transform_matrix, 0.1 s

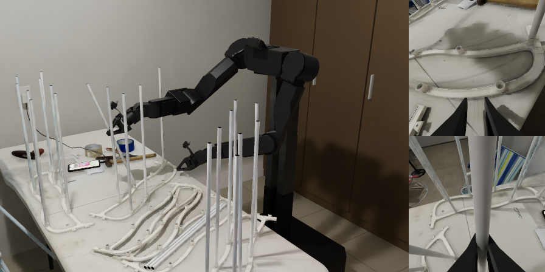R 732 -209 290, 83 -18 -53, -24 -97 -6, 10. L 391 -191 40, 68 -53 -51, -71 -66 -26, 22. Camera 1376 1486 921, -53 -78 -34, -83 56 0
right matrix: 0.501 -0.243 0.831 0.732 -0.175 -0.968 -0.177 -0.209 0.847 -0.057 -0.528 0.290; gripper: 0.010
left matrix: 0.197 -0.708 0.679 0.391 -0.535 -0.658 -0.531 -0.191 0.822 -0.258 -0.508 0.040; gripper: 0.022

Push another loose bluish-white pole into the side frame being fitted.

right gripper: 0.000
left matrix: 0.232 -0.772 0.592 0.404 -0.529 -0.611 -0.589 -0.194 0.816 -0.176 -0.550 0.045; gripper: 0.023
